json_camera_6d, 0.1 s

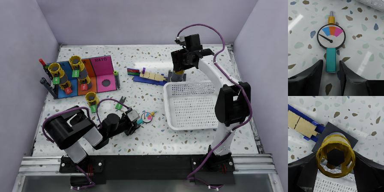R 190 -155 1028, -23 -12 97, 93 -31 19, 56. L -36 139 1008, 77 -26 58, 56 72 -42, 33. Camera 967, 0 -49 -87
{"right": {"position": [0.190, -0.155, 1.028], "rotation": [-0.273, -0.945, -0.182, 0.934, -0.306, 0.186], "gripper": 0.056}, "left": {"position": [-0.036, 0.139, 1.008], "rotation": [0.312, -0.645, -0.697, 0.558, 0.718, -0.415], "gripper": 0.033}}

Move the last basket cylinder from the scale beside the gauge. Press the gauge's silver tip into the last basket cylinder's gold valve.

{"right": {"position": [0.188, -0.161, 1.025], "rotation": [-0.270, -0.942, -0.199, 0.935, -0.306, 0.178], "gripper": 0.042}, "left": {"position": [-0.035, 0.137, 1.008], "rotation": [0.312, -0.641, -0.701, 0.558, 0.721, -0.411], "gripper": 0.032}}
